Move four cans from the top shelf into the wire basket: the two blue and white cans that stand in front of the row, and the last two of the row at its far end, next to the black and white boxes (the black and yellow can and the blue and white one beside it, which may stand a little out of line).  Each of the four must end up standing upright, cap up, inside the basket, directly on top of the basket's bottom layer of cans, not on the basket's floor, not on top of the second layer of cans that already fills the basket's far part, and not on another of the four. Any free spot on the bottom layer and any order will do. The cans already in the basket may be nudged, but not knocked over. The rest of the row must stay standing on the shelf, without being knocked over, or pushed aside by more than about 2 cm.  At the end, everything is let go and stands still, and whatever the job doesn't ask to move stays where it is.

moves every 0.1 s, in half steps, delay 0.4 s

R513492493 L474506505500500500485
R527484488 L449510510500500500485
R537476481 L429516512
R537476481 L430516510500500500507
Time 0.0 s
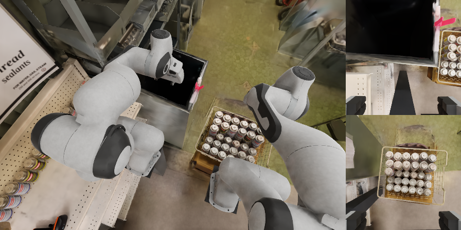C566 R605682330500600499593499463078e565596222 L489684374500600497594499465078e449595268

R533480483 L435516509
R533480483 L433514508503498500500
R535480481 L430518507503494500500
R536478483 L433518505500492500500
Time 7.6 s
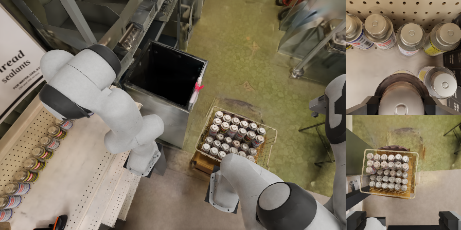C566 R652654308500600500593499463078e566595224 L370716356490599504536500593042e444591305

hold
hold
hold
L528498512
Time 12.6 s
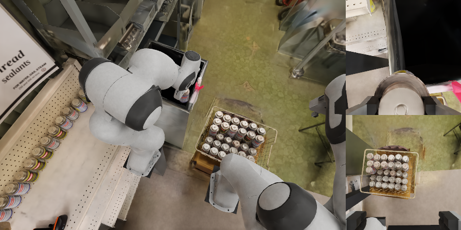C566 R652654308500600500593499463078e566595224 L520712376494600501553503585042e469589300

L565510475500504500490
L566512474
L565514475
L563518474499502499490
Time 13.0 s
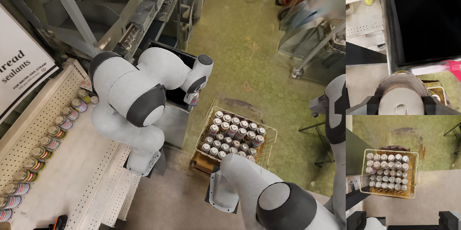C566 R652654308500600500593499463078e566595224 L534714370494600500555504584042e472590304

L562520472
L562522472500502500490
L562522472500504500490
L562524472
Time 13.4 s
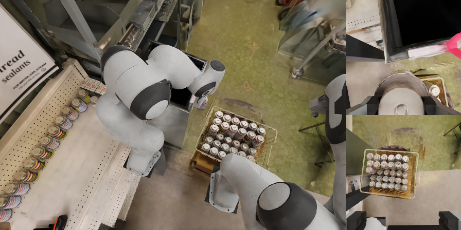C566 R652654308500600500593499463078e566595224 L547717364494600500556504582042e477592310

L558528471499502499490
L556530469
L558532471500502500490
L556532472500504500490
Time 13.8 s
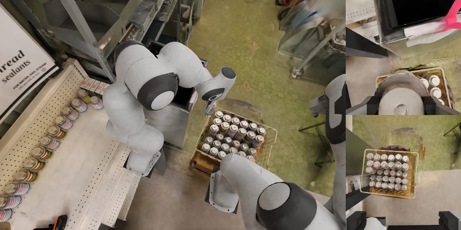C566 R652654308500600500593499463078e566595224 L560721358495600499558504581042e482595318

L555536471
L552538468500502500490
L551540469
L551540469500502500490
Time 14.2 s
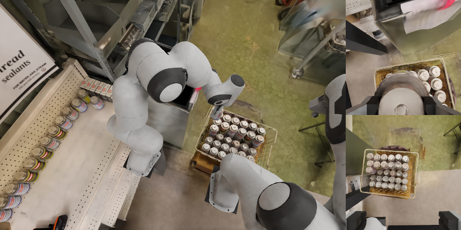C566 R652654308500600500593499463078e566595224 L571728352495600499560504580042e489600326

L549542471500504500490
L548544472
L548544469500502500490
L549544468
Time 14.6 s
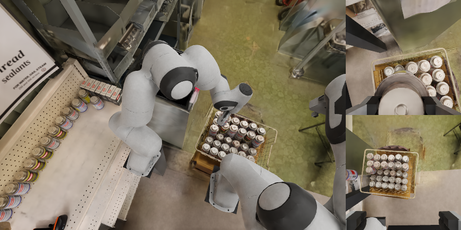C566 R652654308500600500593499463078e566595224 L582736344495600498561504579042e498606331

L548542469499502499490
L548542469500504500490
L546544468
L548546469
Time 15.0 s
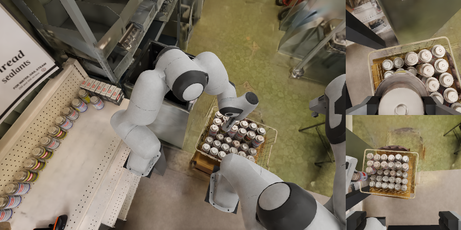C566 R652654308500600500593499463078e566595224 L591745338495600498563505578042e508614333

L548546469500502500490
L545548472
L542548472
L542550472
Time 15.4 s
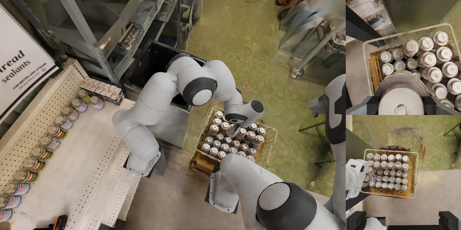C566 R652654308500600500593499463078e566595224 L601754331495600497564505576042e517623333

L539554472
L536556474
L535558476
L532560478
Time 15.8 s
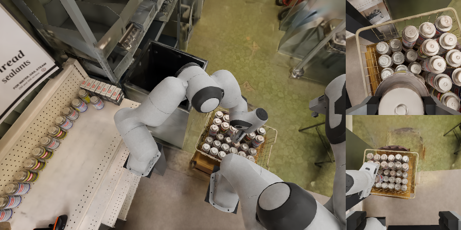C566 R652654308500600500593499463078e566595224 L610764325496600497565505576042e525634331

L525558482
L517550486
L513534491
L510526493
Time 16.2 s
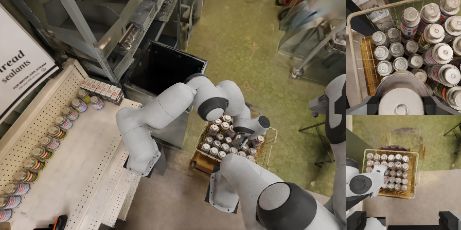C566 R652654308500600500593499463078e566595224 L617775319496600497565505576042e532645328

L504526493
L503526494
L504522496
L504516496
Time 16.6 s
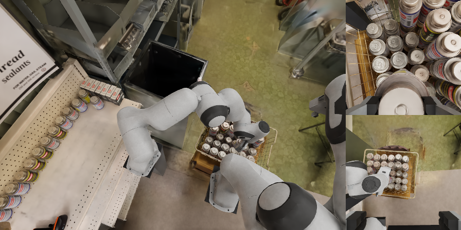C566 R652654308500600500593499463078e566595224 L619784317496600497565505576042e535654325

L504514496
L502510496
L502512496
L500512497
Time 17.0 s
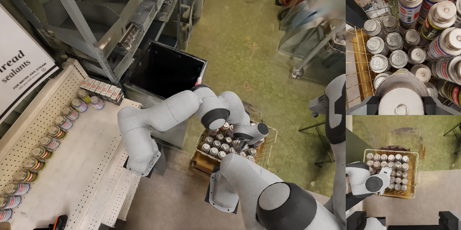C566 R652654308500600500593499463078e566595224 L620788317496600497565505576042e536658324

L500512497
L500506497
hold
hold
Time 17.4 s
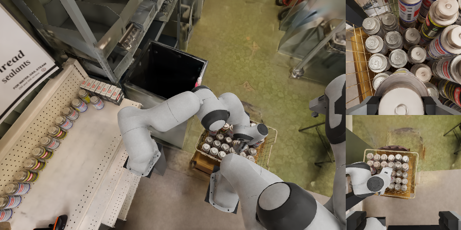C566 R652654308500600500593499463078e566595224 L620790316495600497565505576042e537659324

hold
hold
hold
hold
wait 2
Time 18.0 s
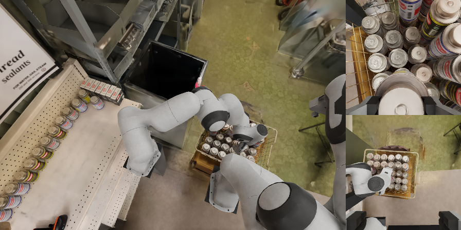C566 R652654308500600500593499463078e566595224 L620791316495600497565505576042e537660324

L500520494
L500538492
L502536493
L504528496
L504520499
L502526496
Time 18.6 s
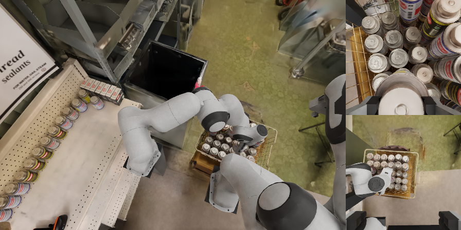C566 R652654308500600500593499463078e566595224 L620794315495600497565505576042e537662323

L500526494
L504516499
L504512502
L500516500
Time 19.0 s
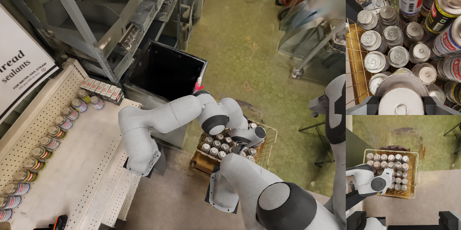C566 R652654308500600500593499463078e566595224 L620799314495600497565505576042e538667322

L500518497
L503512497
L503508500
L500508500
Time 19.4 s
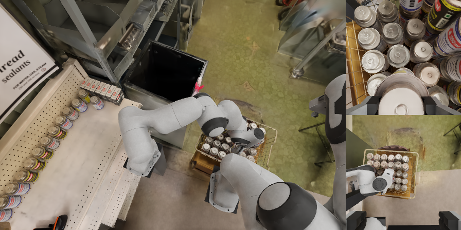C566 R652654308500600500593499463078e566595224 L620802314495600497565505576042e539670321

L500508500
L501504499
hold
hold
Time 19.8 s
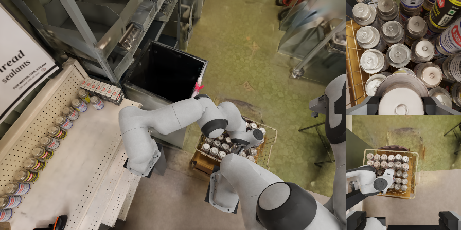C566 R652654308500600500593499463078e566595224 L620804314495600497565505576042e539672320

hold
hold
L500502500500502500522
L500502500500502500522
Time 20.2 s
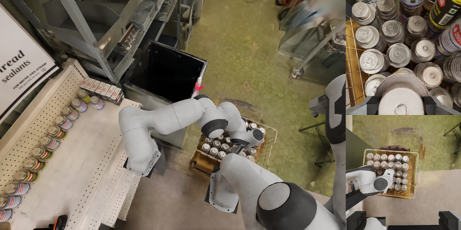C566 R652654308500600500593499463078e566595224 L620804314495600497565505576042e539673320

L500502500500500500518
hold
hold
hold
hold
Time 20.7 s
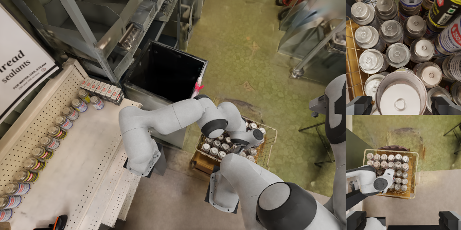C566 R652654308500600500593499463078e566595224 L621804314496600497566505575065e539673320

hold
hold
L500472503
L498446507
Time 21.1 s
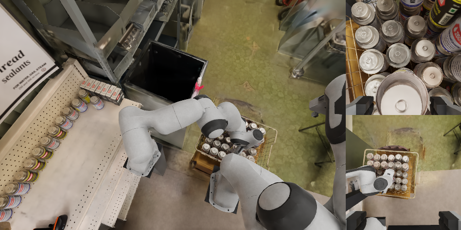C566 R652654308500600500593499463078e566595224 L620805314495600497565505575061e539671321

L478408515
L458396520
L434398523
L427406524
L421412524
L423410526
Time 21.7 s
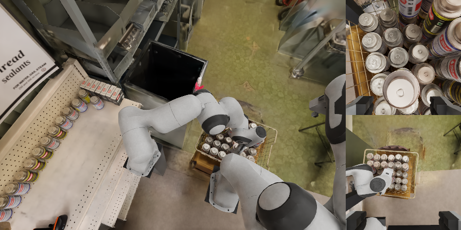C566 R652654308500600500593499463078e566595224 L618789316495600498566505575061e536657323

L426408526500498500500
L424408524
L424410524500502500500
L426414526500504500500
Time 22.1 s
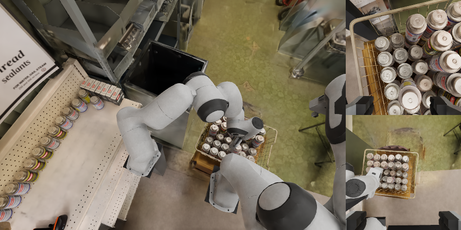C566 R652654308500600500593499463078e566595224 L603770322495600498565505575061e527634326

L425420529500506500500
L424424527500506503500
L420430528500506503500
L420434531500508500500
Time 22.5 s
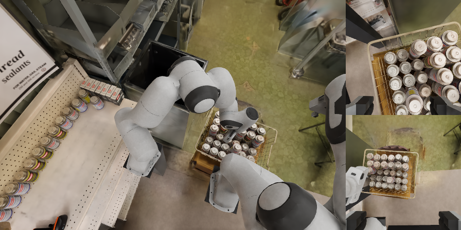C566 R652654308500600500593499463078e566595224 L589751328495600499566504575061e513616326

L427450530500508500500
L434462526500506500500
L443468521500506500500
L440468523500506500500
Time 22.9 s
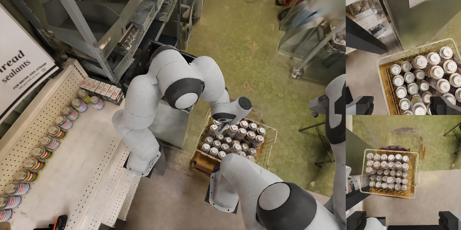C566 R652654308500600500593499463078e566595224 L574736335494600500570504571061e498603322

L435470527500506500500
L438474528
L438478528500504500500
L437480529500506500500
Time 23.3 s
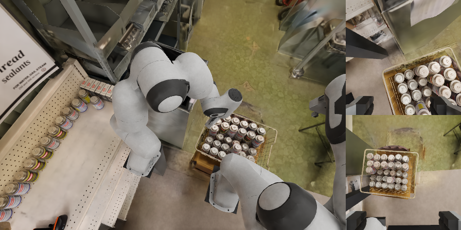C566 R652654308500600500593499463078e566595224 L561729340494600501573503568061e487595315

L435482530500506500500
L434486532
L434488532500502500500
L435490530500504500500
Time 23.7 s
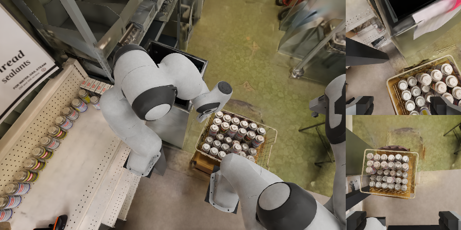C566 R652654308500600500593499463078e566595224 L549724347494600501576504565061e478592308

L435492530
L435494530
L434494532503500500500
L435492533
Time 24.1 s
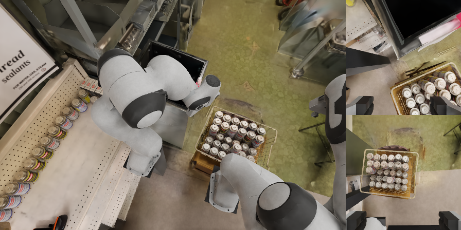C566 R652654308500600500593499463078e566595224 L536722354494600502578504563061e472590302

L434492532
L434494532
L435494533500498500500
L437492532501496501500
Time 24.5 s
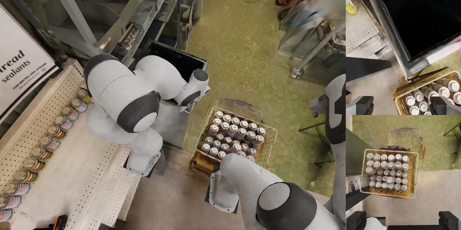C566 R652654308500600500593499463078e566595224 L523720360494600503578503562061e467589299

L435492530501496501500
L434494529501494501500
L433494527500494500500
L434494529500494500500
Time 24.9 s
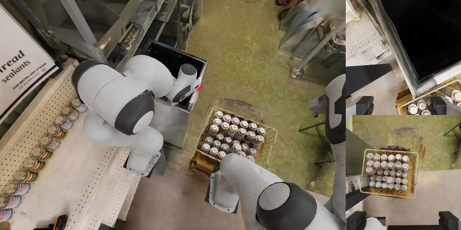C566 R652654308500600500593499463078e566595224 L510719368494600503577503564061e464589296

L433492525501494499500
L431494523503492500500
L430496522501492501500
L431496520500492500500
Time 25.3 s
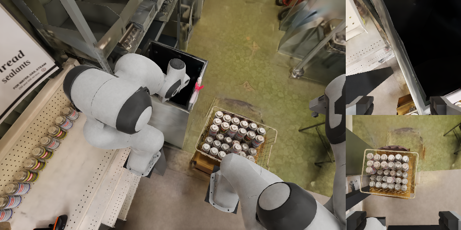C566 R652654308500600500593499463078e566595224 L497717374493600503574503567061e461589294

L431496517500490500500
L430494516500490500500
L430494513501490501500
L430494510501490501500
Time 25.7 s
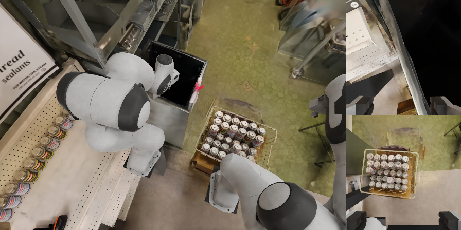C566 R652654308500600500593499463078e566595224 L483716379493600504570502572061e460589293

L429496509501490501500
L430496505501490499500
L428496502501488499500
L429498500500488500500
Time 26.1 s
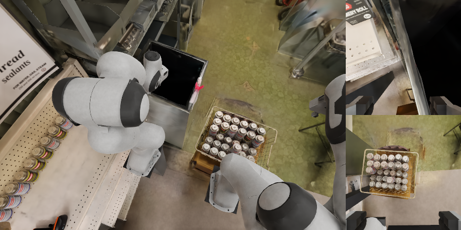C566 R652654308500600500593499463078e566595224 L469715382492600504564502577061e458589293

L429498495501490501500
L431498493501490501500
L430500492500488500500
L431500488500490500500
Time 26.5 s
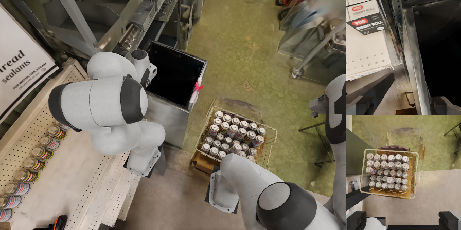C566 R652654308500600500593499463078e566595224 L454715383492600504557501582061e457589292

L431500485500490500500
L431500482501490501500
L431502479503492500500
L434502476503492500500
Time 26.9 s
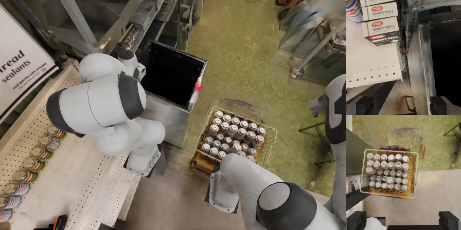C566 R652654308500600500593499463078e566595224 L439714382492600503550501587061e457589291

L434504474500492500500
L436504475500494500500
L433502478500494500500
L433502478501494501500
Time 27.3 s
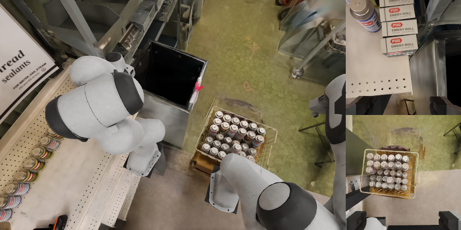C566 R652654308500600500593499463078e566595224 L425714378491600504543501590061e456589291

L433506478
L433510481501496499500
L433512484
L432516492
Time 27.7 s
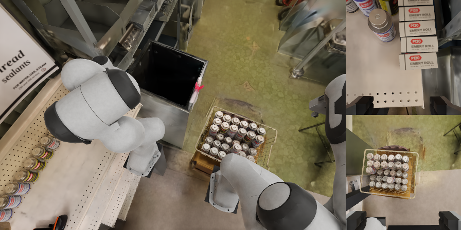C566 R652654308500600500593499463078e566595224 L411714373490599503539501592061e454589291

L435522498
L438526501501498501500
L465516503
L476516506
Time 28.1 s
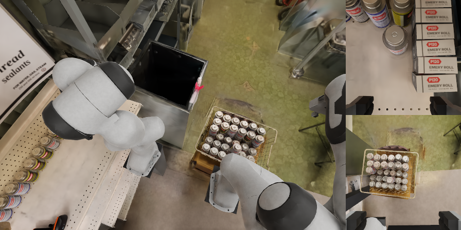C566 R652654308500600500593499463078e566595224 L397716370491599503537500593061e451590297

L476518509
L466524510
L476520509
L484512507
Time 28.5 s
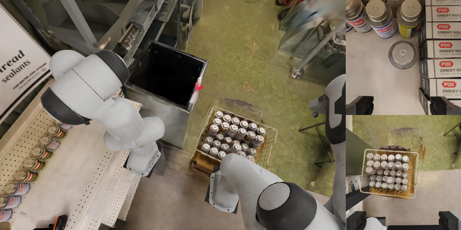C566 R652654308500600500593499463078e566595224 L388720370490599504536500593061e447590307

L486508502
L489508502
L491508505
L493510507
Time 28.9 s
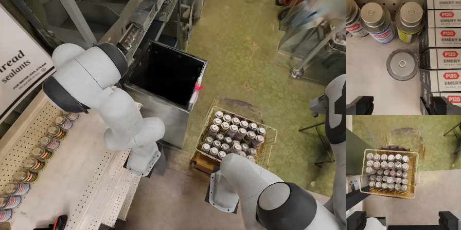C566 R652654308500600500593499463078e566595224 L382724372490599504536500593061e445592314

L491510505
L491512505
L494506503
hold
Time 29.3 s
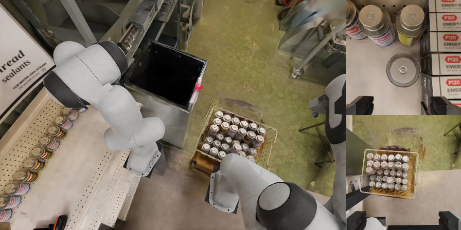C566 R652654308500600500593499463078e566595224 L380725373490599504536500593061e444593317

hold
hold
hold
L486516502
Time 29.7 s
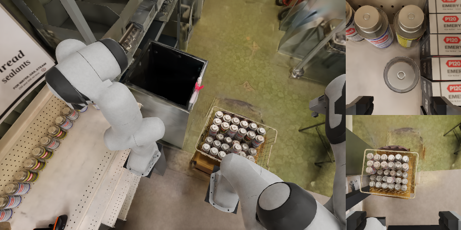C566 R652654308500600500593499463078e566595224 L379727374490599504536500593061e443594321

L471534507
L469546510
L478544512
L488528508
L490522501
L494516503
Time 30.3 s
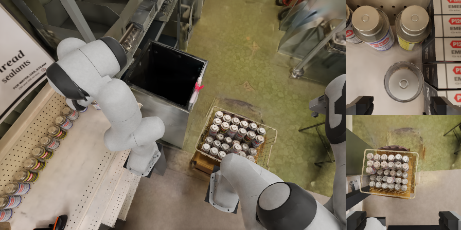C566 R652654308500600500593499463078e566595224 L375732374490599503536501593061e441596326

L497512503
L497504503500500500468
L497502500500500500468
L499500501500500500482
